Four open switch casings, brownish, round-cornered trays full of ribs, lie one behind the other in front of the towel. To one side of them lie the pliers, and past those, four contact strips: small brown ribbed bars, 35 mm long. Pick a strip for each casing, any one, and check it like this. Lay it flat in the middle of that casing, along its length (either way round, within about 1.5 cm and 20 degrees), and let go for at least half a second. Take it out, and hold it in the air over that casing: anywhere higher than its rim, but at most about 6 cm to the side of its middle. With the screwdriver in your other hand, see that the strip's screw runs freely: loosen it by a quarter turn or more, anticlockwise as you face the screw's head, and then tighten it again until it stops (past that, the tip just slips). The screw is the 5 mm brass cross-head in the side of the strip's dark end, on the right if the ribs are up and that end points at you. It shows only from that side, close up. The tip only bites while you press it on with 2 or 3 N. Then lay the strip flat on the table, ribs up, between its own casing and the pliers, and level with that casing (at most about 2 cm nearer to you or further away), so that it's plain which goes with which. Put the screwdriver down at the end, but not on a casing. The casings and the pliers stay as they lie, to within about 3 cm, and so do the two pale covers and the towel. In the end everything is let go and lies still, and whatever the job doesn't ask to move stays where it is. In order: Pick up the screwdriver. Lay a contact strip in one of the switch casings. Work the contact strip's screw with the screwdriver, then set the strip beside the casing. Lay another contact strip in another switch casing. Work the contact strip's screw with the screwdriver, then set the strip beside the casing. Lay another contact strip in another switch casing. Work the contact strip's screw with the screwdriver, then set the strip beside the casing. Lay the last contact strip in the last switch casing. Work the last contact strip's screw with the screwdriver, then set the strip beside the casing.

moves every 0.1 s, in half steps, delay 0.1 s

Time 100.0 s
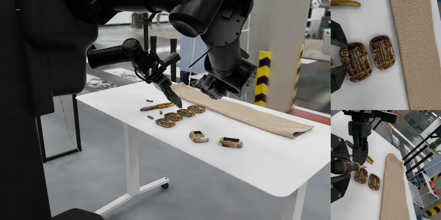C520 R536581525485540591579560487026e516503404 L517615574551582525544500410033e406557578

L509494494500494500490
L509494497498494499490
L511494498499490497490
L514494490499488497490
L507496493500494500490e510496500
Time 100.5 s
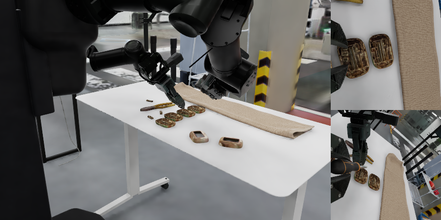C520 R536581525485540591579560487026e516503404 L520615571549582529552500414033e409559574

L504496498e506492509
L502494508
L503494507
L501494506
L501492506
L502494504
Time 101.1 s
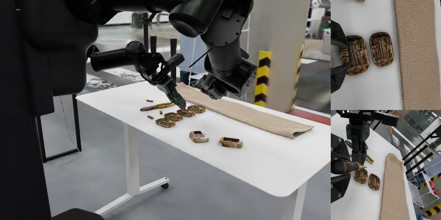C520 R536581525485540591579560487026e516503404 L520615571549582530552500414033e410559574

L502496501
hold
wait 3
L510506507500498500490
L518514512500496500490
L521516512500494500490
